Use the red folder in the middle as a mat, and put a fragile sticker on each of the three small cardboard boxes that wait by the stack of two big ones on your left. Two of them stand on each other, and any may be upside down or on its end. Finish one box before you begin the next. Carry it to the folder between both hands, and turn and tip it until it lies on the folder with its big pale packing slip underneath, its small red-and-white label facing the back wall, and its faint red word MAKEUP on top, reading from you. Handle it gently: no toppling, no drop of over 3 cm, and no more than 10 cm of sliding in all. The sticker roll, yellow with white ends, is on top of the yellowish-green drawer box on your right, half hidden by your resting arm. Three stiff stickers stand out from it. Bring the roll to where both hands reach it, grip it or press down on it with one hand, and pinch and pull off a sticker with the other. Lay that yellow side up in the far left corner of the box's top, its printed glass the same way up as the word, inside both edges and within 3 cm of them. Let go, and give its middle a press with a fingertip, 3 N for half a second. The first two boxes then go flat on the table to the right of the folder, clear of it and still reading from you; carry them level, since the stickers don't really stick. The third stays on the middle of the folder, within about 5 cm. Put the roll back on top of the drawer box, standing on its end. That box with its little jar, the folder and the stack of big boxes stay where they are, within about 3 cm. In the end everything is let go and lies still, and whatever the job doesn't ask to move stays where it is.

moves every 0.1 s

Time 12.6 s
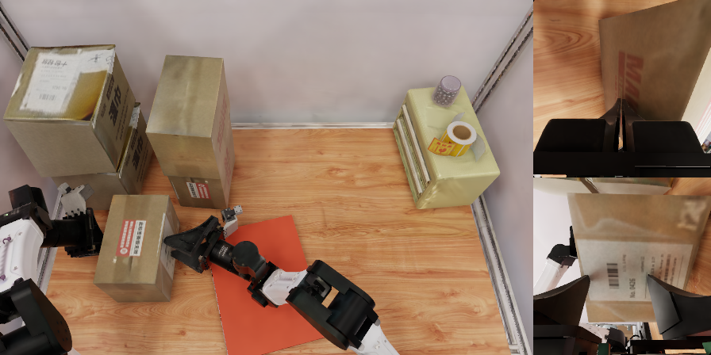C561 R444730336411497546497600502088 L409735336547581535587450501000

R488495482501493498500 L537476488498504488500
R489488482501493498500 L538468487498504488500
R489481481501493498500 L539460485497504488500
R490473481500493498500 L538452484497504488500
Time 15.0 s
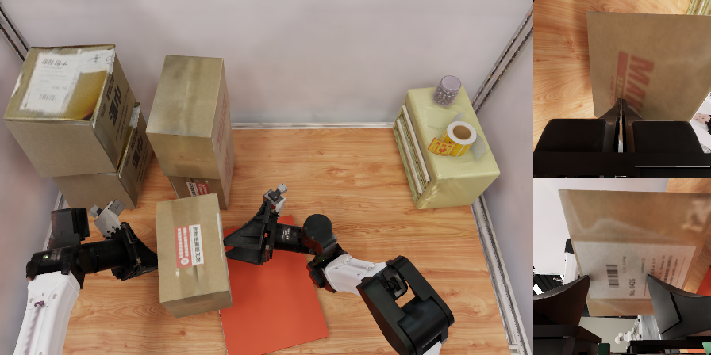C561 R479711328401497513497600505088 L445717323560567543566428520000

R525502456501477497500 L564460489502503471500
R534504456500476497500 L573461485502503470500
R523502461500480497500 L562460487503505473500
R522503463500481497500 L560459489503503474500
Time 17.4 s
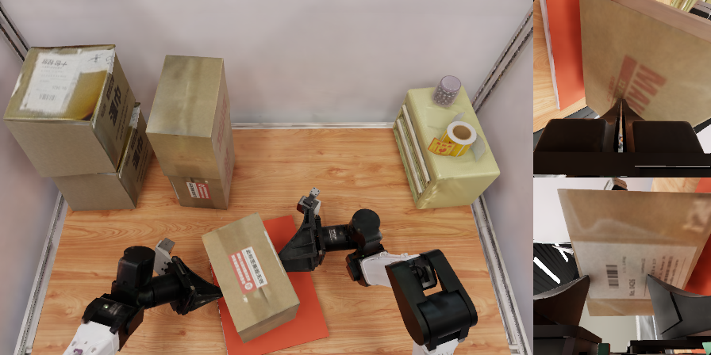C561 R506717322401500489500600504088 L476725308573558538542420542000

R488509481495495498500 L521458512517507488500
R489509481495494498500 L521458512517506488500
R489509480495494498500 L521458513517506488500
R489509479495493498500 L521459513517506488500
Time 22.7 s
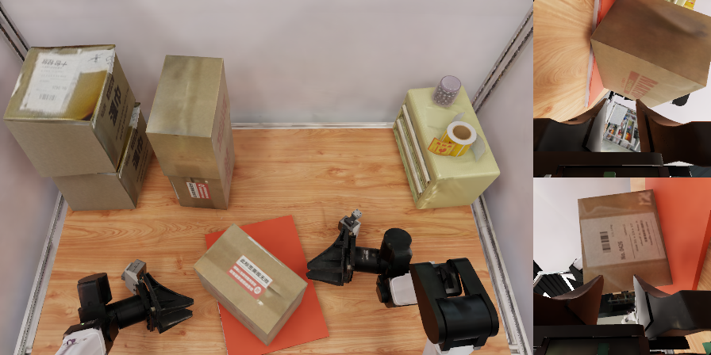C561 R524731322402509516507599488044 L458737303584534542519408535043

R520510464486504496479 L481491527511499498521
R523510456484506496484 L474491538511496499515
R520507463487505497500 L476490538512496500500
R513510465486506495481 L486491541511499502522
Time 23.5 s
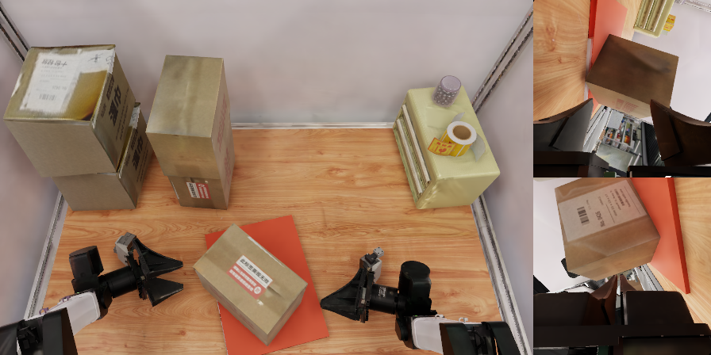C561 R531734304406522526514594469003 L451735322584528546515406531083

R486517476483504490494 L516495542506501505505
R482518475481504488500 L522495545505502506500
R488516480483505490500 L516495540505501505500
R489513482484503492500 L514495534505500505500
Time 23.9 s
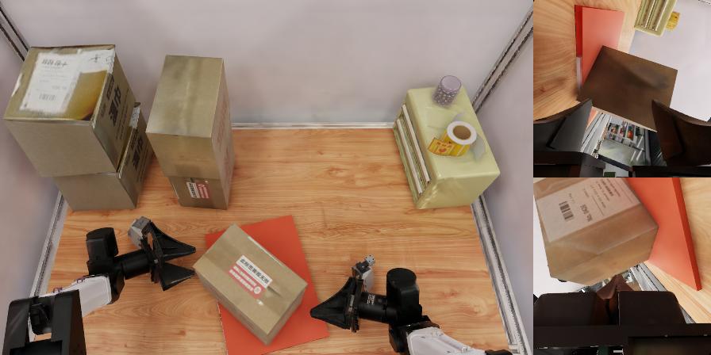C561 R525735300409532526521591463000 L458735330586529541518406530087

R488512483485501493500 L514497527505500504500
R486509481487499494500 L516499523504501504500
R487504484490498495500 L516499521505501504500
R491501489492499496500 L513497521505500504500
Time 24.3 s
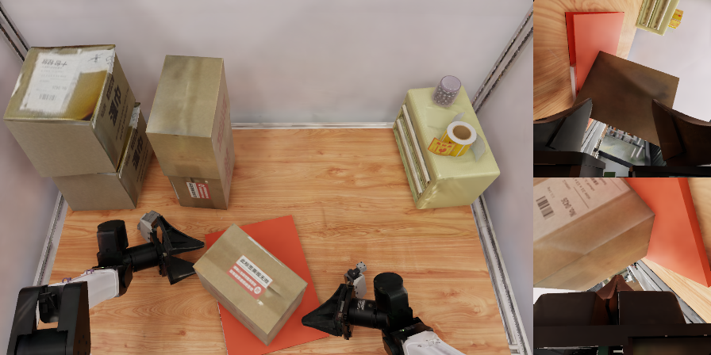C561 R520736296410538522527587458000 L462736332587530538519407530087

R493501492493499496500 L510496520506500503500
R493501493494499497500 L509496520506500503500
R494500492494499497500 L509497519506500503500
R494500492494498497500 L509497518506500503500
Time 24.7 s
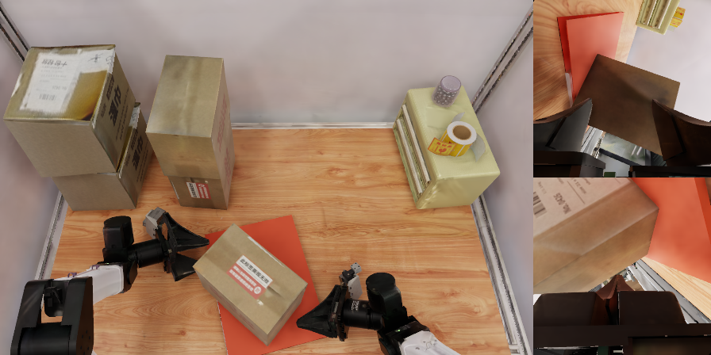C561 R517736294411541520530585456000 L464736334588530536520407530087

R494499492495498497500 L509497518506500503500
R496499494496499498500 L506496517506499503500
R499501494496499498500 L504496517506498503500
R501502495495500499500 L502496515506498503500
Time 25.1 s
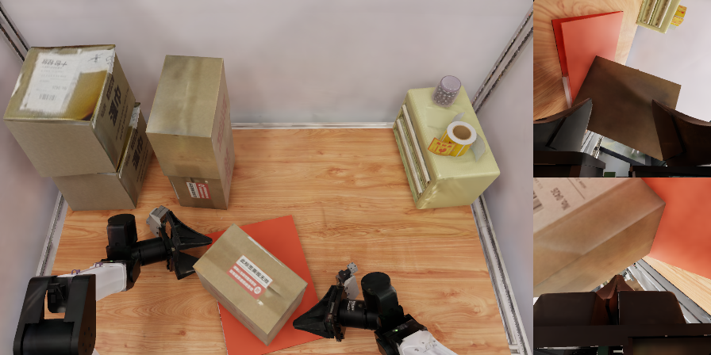C561 R516735294411542519531584456000 L466736335588530536520407530087

R502502495496500499500 L502496515506498503500
R502501495496500499500 L502496514506498503500
R502501495496499499500 L502496515506498503500
R501501495497499500500 L502496513506499503500
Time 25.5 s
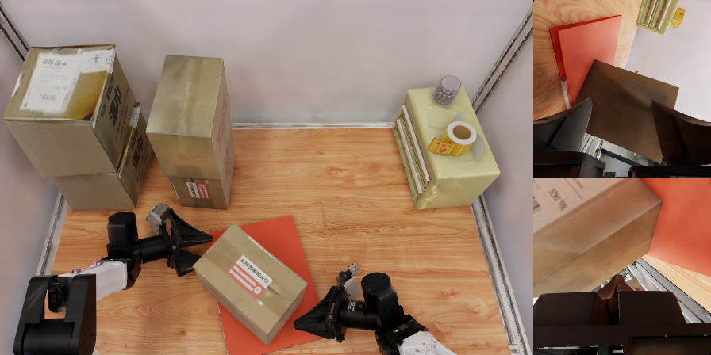C561 R516736293412544518532583455000 L466736337588531537521406528087

R501501496 L501498509504499502500
R500501497 L500500504
R500500497
R500500498
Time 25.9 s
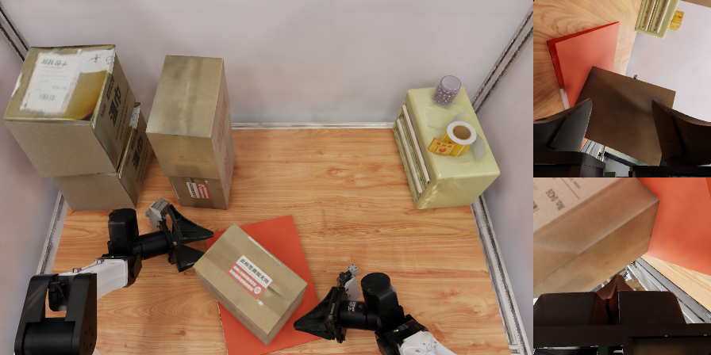C561 R516736293412544518532583454000 L466735339587531539522406526087

R500500498
R500500498
L501501498
hold
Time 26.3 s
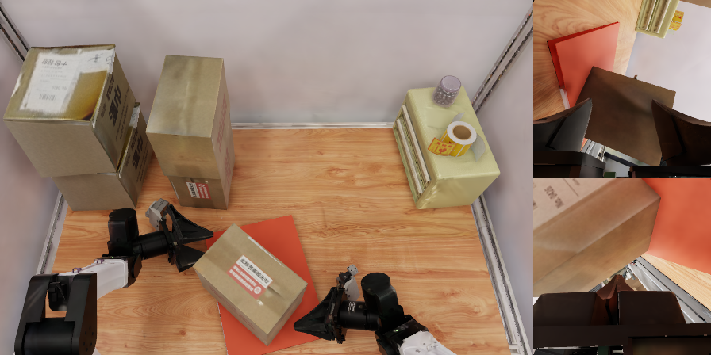C561 R516735293412543517532583454000 L466735339587531539522406525087

hold
hold
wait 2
R496500508 L503499493500496500500
R491499517501501500500 L506497487501492500500
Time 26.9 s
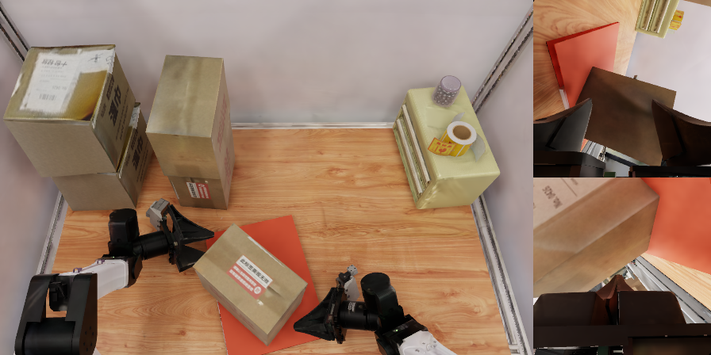C561 R516736293412544516532582452000 L467736338586531539522406525087

R486496523 L512498477499495499500
R483490527506502501500 L516492475499499498500
R484482529511504503500 L517486475498506495500
R488479531515506503500 L517488469494511493500
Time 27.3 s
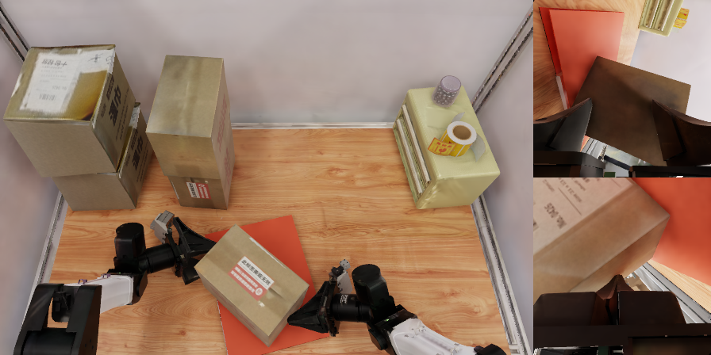C561 R513737296411544514533581451000 L470737332585532541523406526087

R491476531515507504500 L516486464492514491500
R492472532515507504500 L517482460492516490500
R493467528513506503500 L516474461491515490500
R494462525510506502500 L515467461489514491500
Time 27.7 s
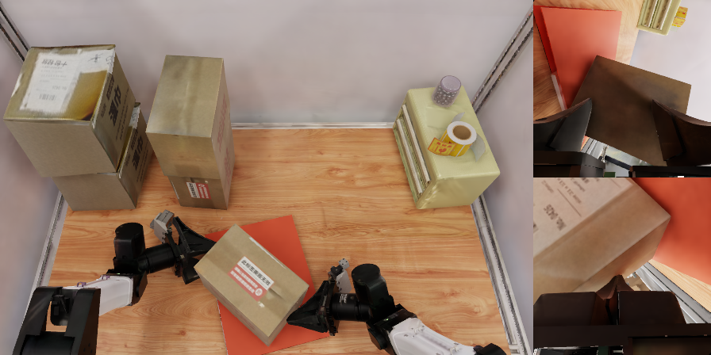C561 R512735296411544514532581452000 L470735332585531541523406525087

R496451520509504501500 L513461463486511493500
R498444517509504501500 L511457466483508496500
R502440519511503501500 L513456462477506500500
R505441520513502501500 L515459456470504504500
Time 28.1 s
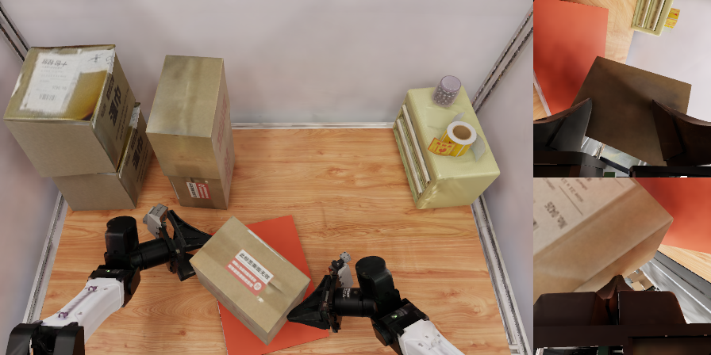C561 R512722296410541512532583453000 L470723331583535543525407528087

R508454521513502499500 L517469453465502506500
R510466523512503498500 L517479451462501506500
R510477522511503497500 L517489450460500506500
R510483521510503496500 L516491450459499505500
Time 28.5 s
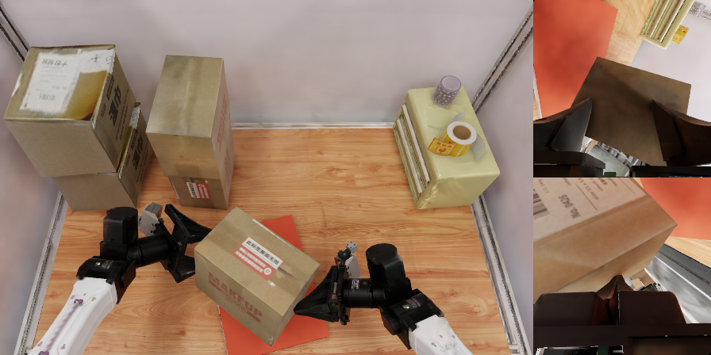C561 R515714297409541511532583455000 L470716329573553542532418547087

R509485522510502496500 L518489451459499504500
R508488523510502496500 L519485452461498502500
R508491523509502496500 L521487453461498501500
R507493521508501496500 L522490454460497499500
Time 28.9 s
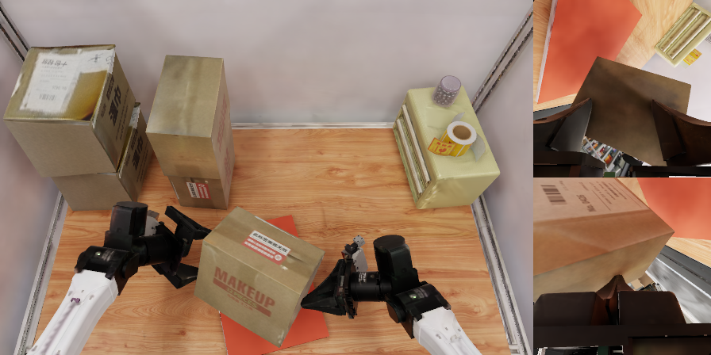C561 R519713300411543511534582455000 L470715326561571535535436568087

R507493520509500497500 L524490454458496497500
R506492518509499497500 L525489456458495496500
R505492516510498498500 L527487457458494495500
R504491514509497499500 L528484459460493494500
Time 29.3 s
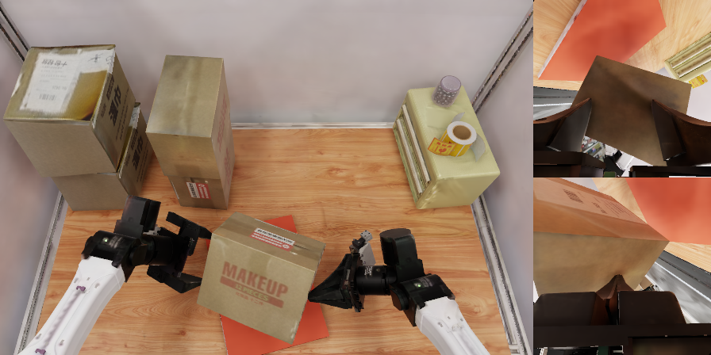C561 R522714303412547512536581454000 L470716322553582523532456584087

R503492513509496500500 L530483461461492492500
R503493512508496500500 L532483463461491490500
R502495511508496501500 L535481465461491487500
R501496510507495501500 L538478467462491484500
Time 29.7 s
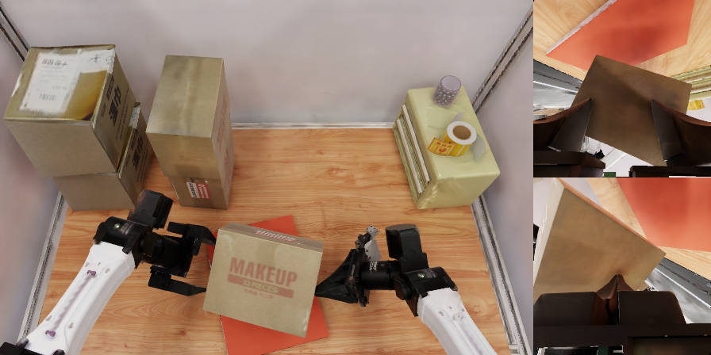C561 R526716306414549514539580455000 L471719318546589505523482596087

R499498509507495501500 L539477470463490482500
R498499509506494501500 L541476472464489480500
R498500508506495501500 L541477475465488478500
R498501509507495501500 L542478478466488477500
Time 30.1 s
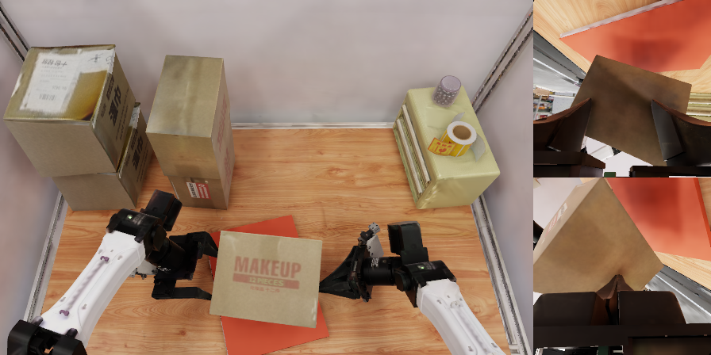C561 R528720309415551514541580455000 L472723313543589486511511599087

R497502508507495501500 L542479482471489477500
R495502507507495502500 L541481486476490477500
R493499505507495503500 L539477489481491477500
R491498501506494503500 L538477489485493477500
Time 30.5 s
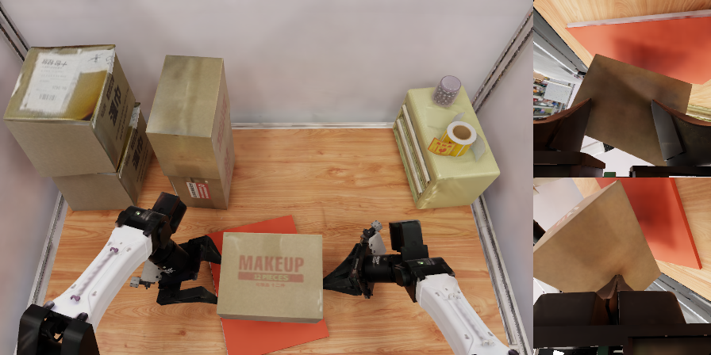C561 R530723312417554516543579457000 L474726312544587477504524597087

R490498496504494504500 L537478489487494477500
R490500493502494505500 L536479490489495477500
R490501491500494505500 L536480492490496477500
R490503490500494505500 L536480493491497477500
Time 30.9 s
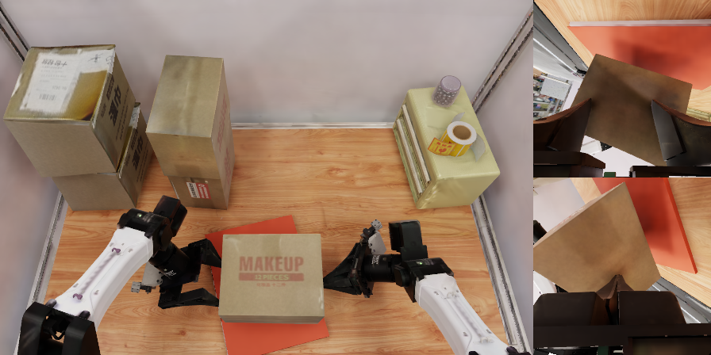C561 R530725313418554517544580458000 L474728311545585475501528596087

R490503489499494505500 L535480494491497477500
R490502489499494505500 L535479494492497477500
R489499490499494505500 L535476494493497477500
R489496491500494505500 L535474495493497477500
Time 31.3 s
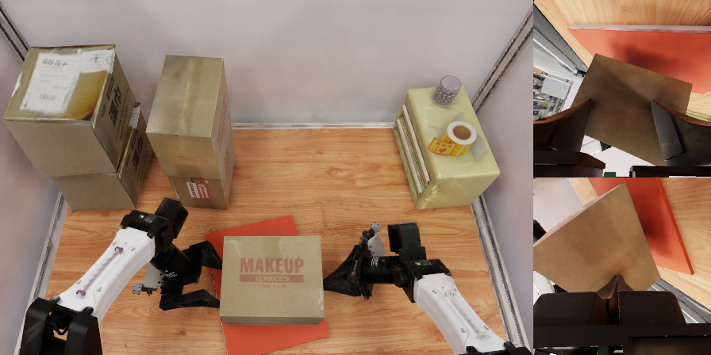C561 R530727313418555516544579458000 L474730310546585473501529596087

R489495491500494505500 L535473495494497477500
R489494490500494506500 L535472495493497477500
R489494490500494506500 L535472495493497478500
R489494490500494506500 L535472495493497478500
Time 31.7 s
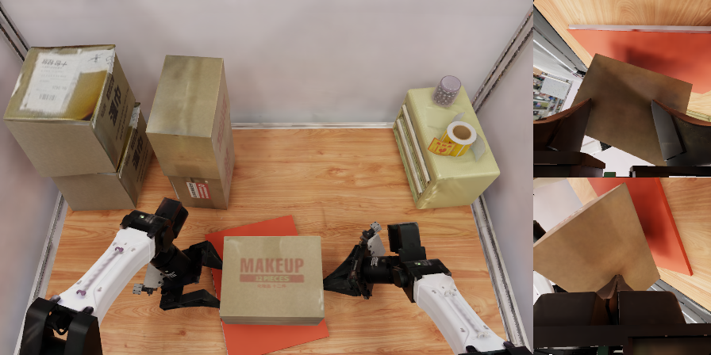C561 R530728313418555517544579458000 L474730310546585474501529596087

R489493490500494506500 L535472495493497478500
R489493490500494506500 L535472495493497478500
R489502490501494506500 L535480494492497478500
R489510491503494506500 L536489494490497477500
R489517489502494506500 L536496493489497478500
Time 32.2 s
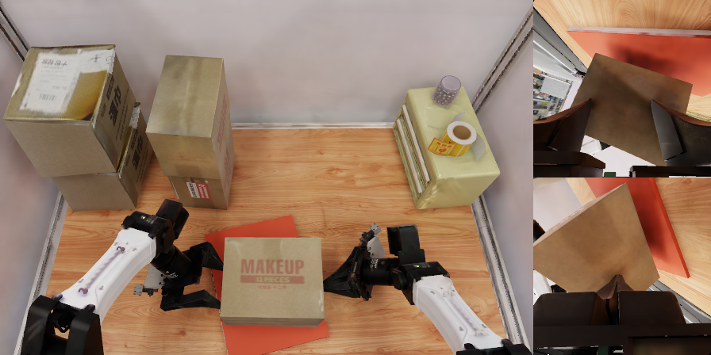C561 R531730312418555517544579458000 L474732310546585473501530595087

R489519489502494506500 L536499493489497478500
R489515490502494506500 L534497494492497480500
R489512491501494505500 L531496495494497481500
R493506494501496503500 L518496496496499488500
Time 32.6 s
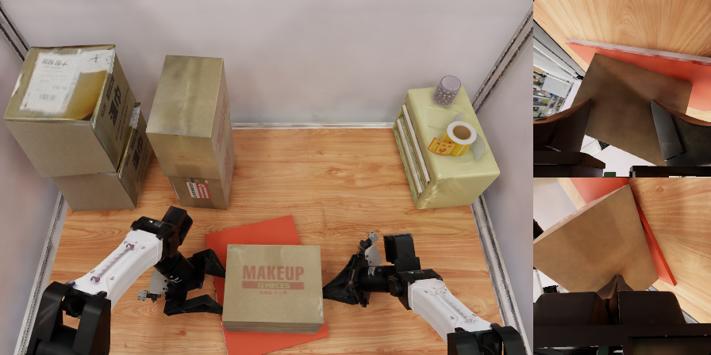C561 R531739311418556516545578457000 L475740309545583469501535594087

R498502496501497502500 L504499496498501496500
R499498495501497501500 L502497496498501497500
R505499495 L495499496499501499500
R511499495500498500500 L488501497499501501500
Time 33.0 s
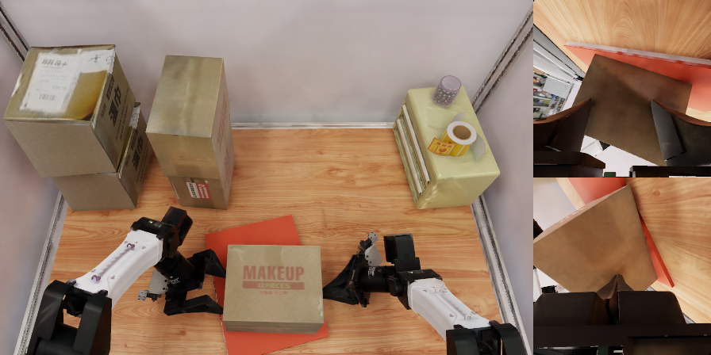C561 R531739311418555516545579458000 L474740309545584469502533594087

R519499497500498498514 L485500497
R524497498500498496506 L483499496497499501500
R529490508504498492507 L485499494496498501500
R531485514507498489500 L489499492495498502500
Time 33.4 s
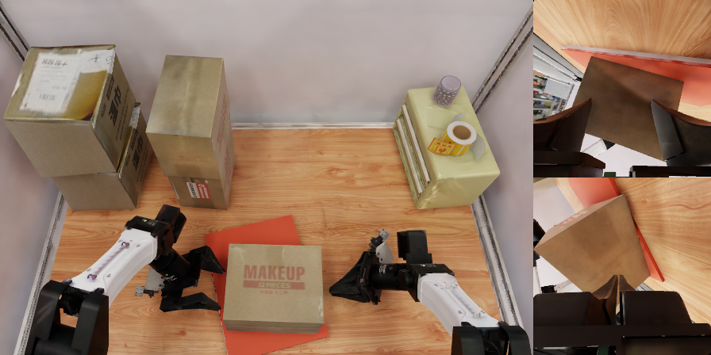C561 R538737313420558519547578460005 L472740311547584472503530595087

R532483518509498486500 L492499490494499502500
R534483519509498484505 L494499489494499502500
R535483518509498483505 L494499489494498502500
R536483519509499483500 L494499489494498502500
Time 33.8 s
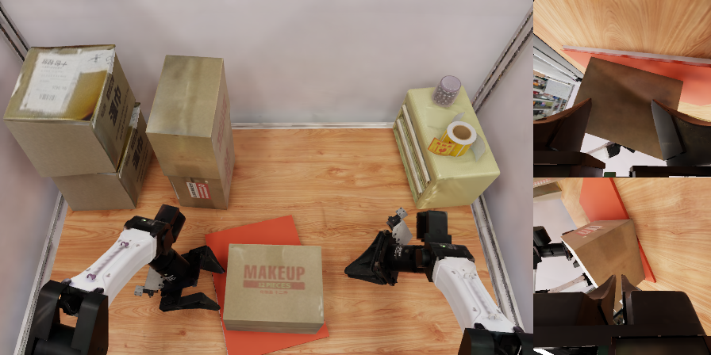C561 R547730322427563527556577470010 L472740311547584472504530595087

R528489511506499486500 L494499489494498502500
R528490510505498486505 L494499490494498502500
R530489512505498486505 L496499492496499502500
R535484518507499484500 L498499496
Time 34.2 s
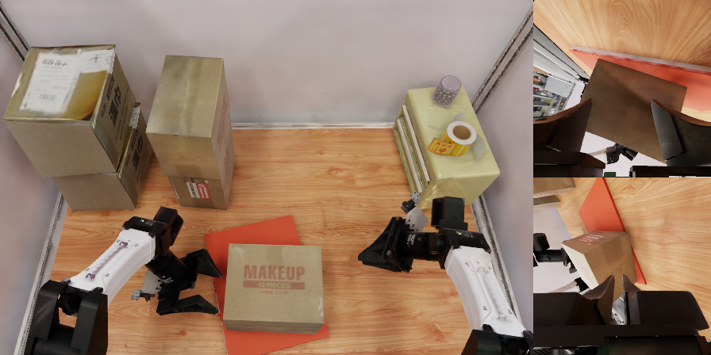C561 R555725329434568533564573477014 L470740309546583468502535594087

R530488515506499487500 L499499498
R530489513506499486506
R530489513505498486506
R535485518507499485500
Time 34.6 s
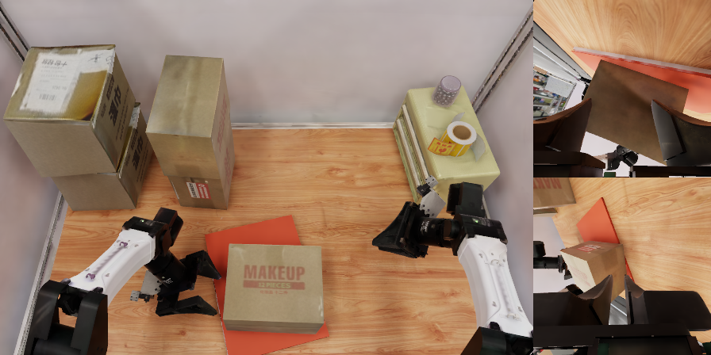C561 R563720335442571539571568483019 L470740308545583468502535594087

R530487515506499487500 L501499501
R531487514506499487505
R531487514506499486505
R536483519507499485500
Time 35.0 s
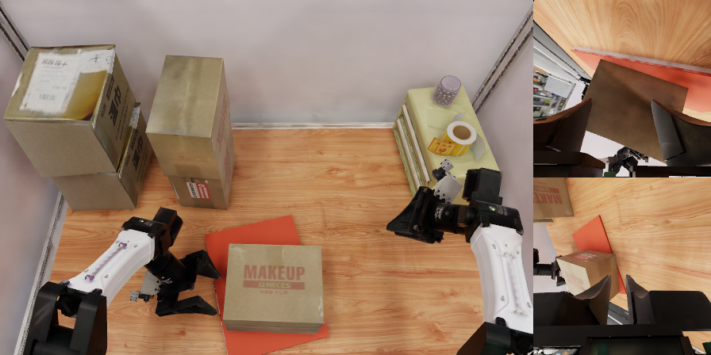C561 R571714342449572546578562489023 L470740308545583468502535594087

R530486514506500487500
R531485514506500487506
R531485513505500486506
R536480518507500485505
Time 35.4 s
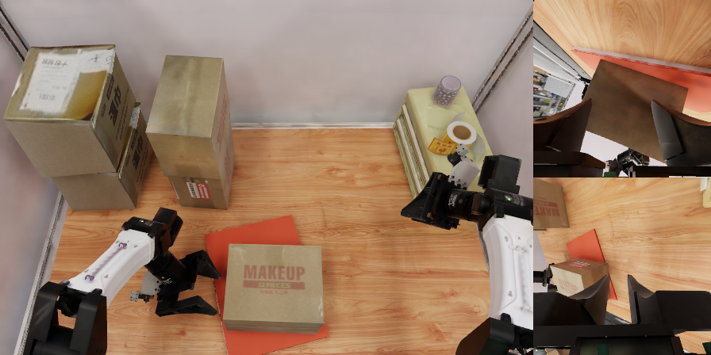C561 R580708348456573553584555494029 L470740308545583468502535594087

R531484514506500487500
R531484513506500487506
R532483513505500486505
R536479518507500485500
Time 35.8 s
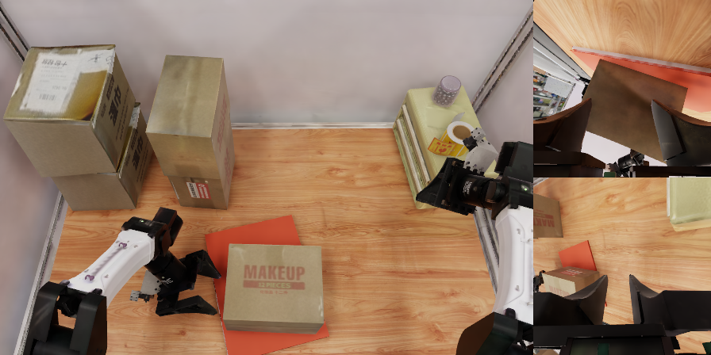C561 R586703354462572558588548498034 L470740308546583468502535594087

R531483513506500487500
R531484513506501486500
R532483514506501486500
R537478520508501484500
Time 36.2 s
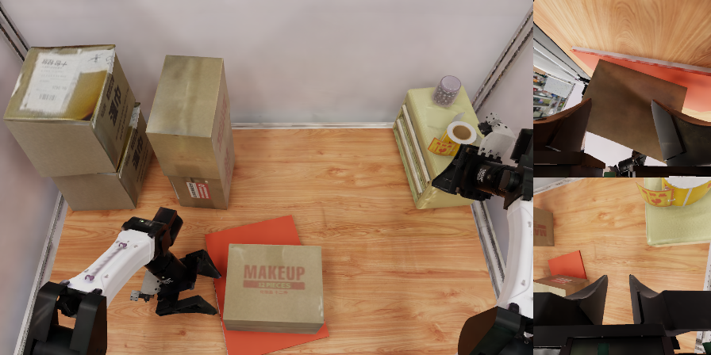C561 R595696361471569566593537502034 L470740308546583469502534594087

R533482516507501486500
R533485517507501485500
R533485519507501485500
R537482526509501483500
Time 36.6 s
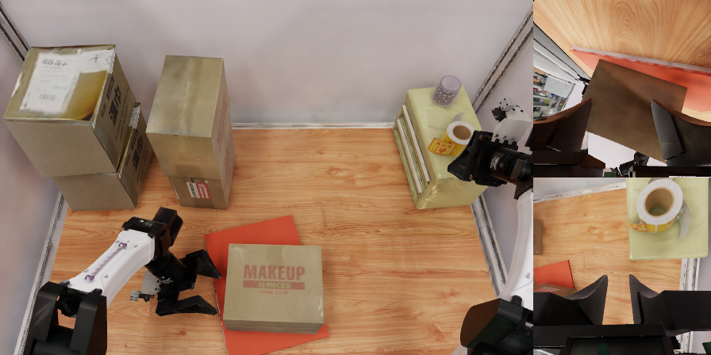C561 R602691366477567571596528505034 L470740308546583469502534594087

R533484522508501485500
R533488525508501484500
R534488530509501483500
R535487535511501482500
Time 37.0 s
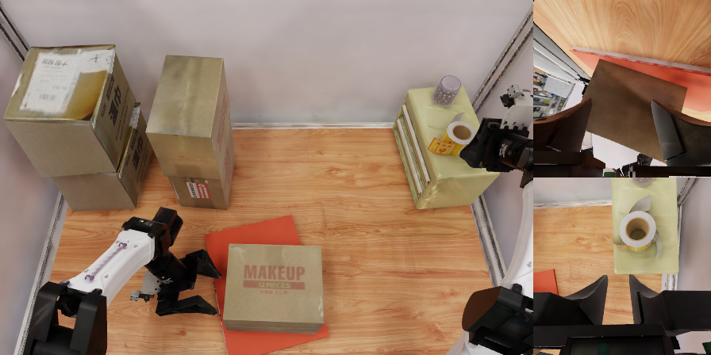C561 R609688373483564575598518507034 L470740308546583469502534594087

R533489532510501484500
R527494527508501486500
R522496524507501488500
R519497522506501490500
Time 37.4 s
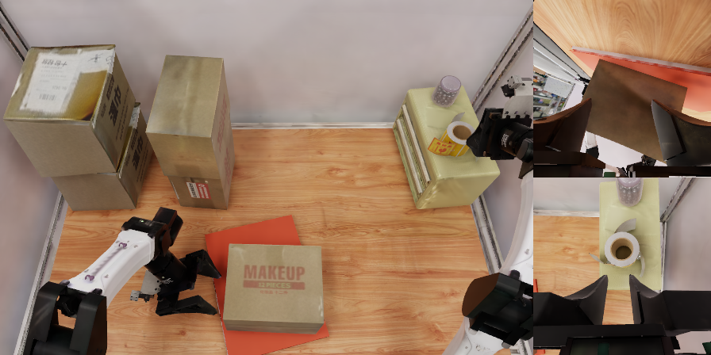C561 R616689383488560579599508509034 L470740308546583469502534594087

R516497519505501491500
R514496517505501492500
R512496514505501492500
R512495513505501493500
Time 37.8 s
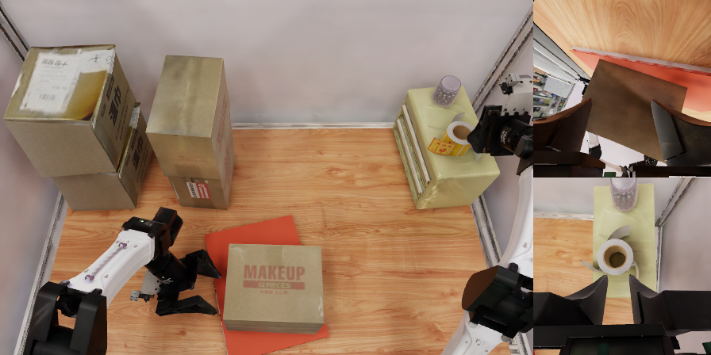C561 R618691386489559580599505510034 L470740308546583469502534594087

R512494514505501493500
R512496514504501493500
R511496513503501493500
R510495509503502494500
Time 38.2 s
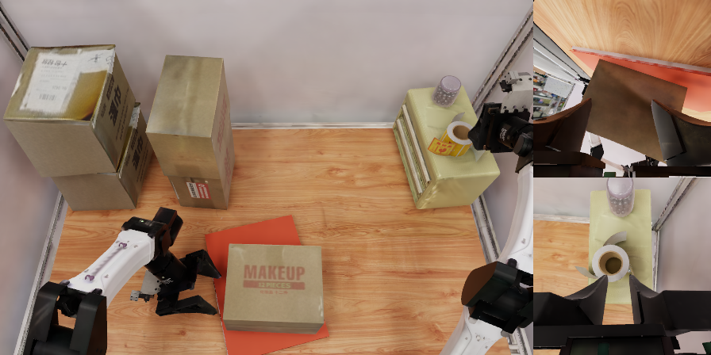C561 R619692389490558581599503510034 L470740308546583469502534594087

R509493505503502494500
R507493503502502495500
R507493503502502495500
R507493502502502495500
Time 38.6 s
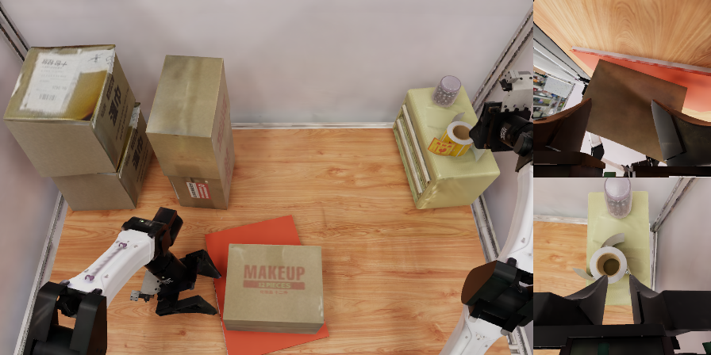C561 R620691390491557582600502510034 L470740308546583469502534594087

R506493502502501496500
R504495502502501497500
R502495502
R501497501
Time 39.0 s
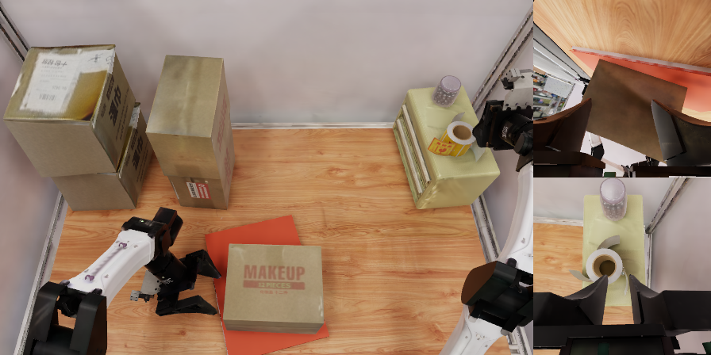C561 R621690390494556582600498508034 L470740308546583469502534594087

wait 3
R498500499
R498500499
R498501499
R498501499
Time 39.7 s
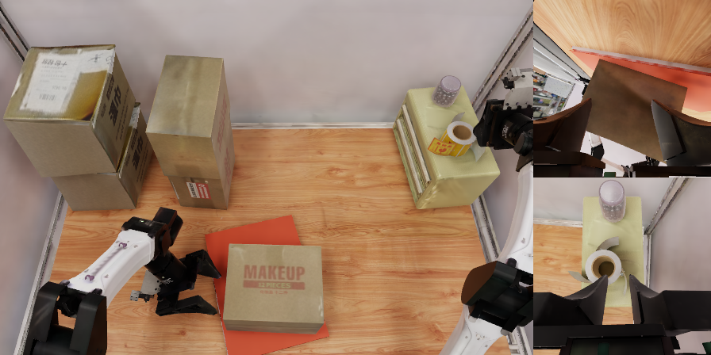C561 R622690391494556583600498508034 L470740308546583469502534594087

R498501499
R498500499
R498498499
R498497499
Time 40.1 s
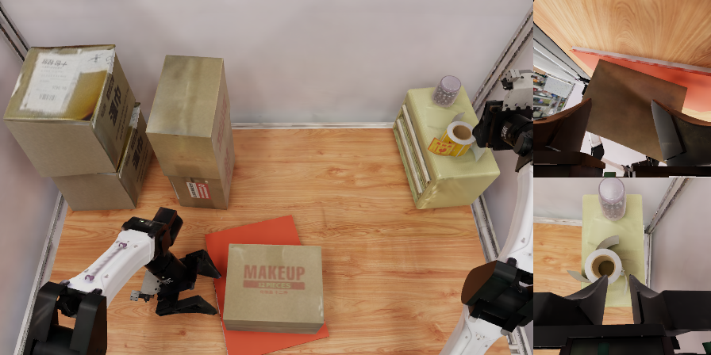C561 R622691391494556582600498508034 L470740308546583469502534594087

R499497499
R499497499
R499497499
R499497499
R499497499
R500508506498500499500 L494491503507505499500
R501520513496501498500 L487483505513510499500
R501525519495501498500 L485475508520514498493
R502534523494501498500 L484469511525516498493
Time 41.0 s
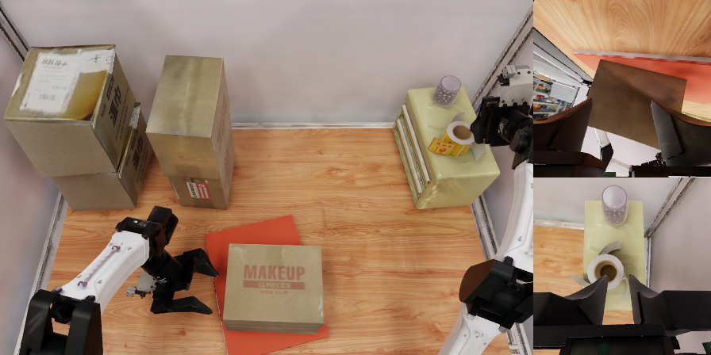C561 R620690394495555584600496509034 L468737309545585474509525596083

R505542519493501499500 L487467514528517498491
R506544512493501500500 L490467516529517499495
R507539506494501500500 L493469517529517499493
R506535504496501500500 L496470518529517499495
